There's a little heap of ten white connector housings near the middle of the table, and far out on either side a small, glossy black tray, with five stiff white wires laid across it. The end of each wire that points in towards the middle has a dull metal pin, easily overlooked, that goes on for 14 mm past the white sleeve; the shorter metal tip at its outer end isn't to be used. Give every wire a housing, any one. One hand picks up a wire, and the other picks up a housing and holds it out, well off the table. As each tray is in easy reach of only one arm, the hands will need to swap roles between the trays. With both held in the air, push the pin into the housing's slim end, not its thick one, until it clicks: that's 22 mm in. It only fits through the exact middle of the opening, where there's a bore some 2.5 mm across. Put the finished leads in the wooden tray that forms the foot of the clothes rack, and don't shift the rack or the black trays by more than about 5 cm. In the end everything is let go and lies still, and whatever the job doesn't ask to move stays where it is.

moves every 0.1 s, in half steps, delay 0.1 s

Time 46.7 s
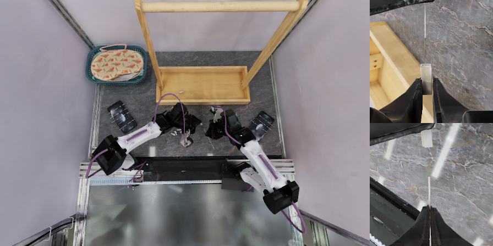C577 R531719288443577528580546537000 L525719299583554485444578471008

L502500497
L502500497
L502500497
hold
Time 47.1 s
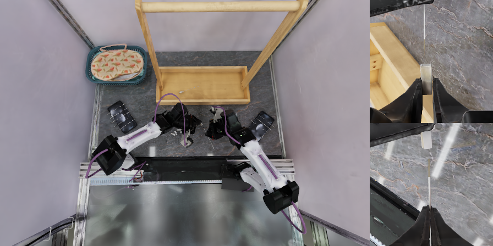C577 R531719288443577528580546537000 L525719299582555484443577471008

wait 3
L504500491500502500493
L510502480500506500493
L509500482
L505502489
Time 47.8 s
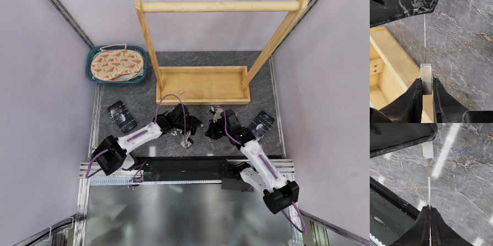C577 R531719288443577528580546537000 L526719297582555483443577473008

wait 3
R497500505
R493500510
R492500516
R489500524
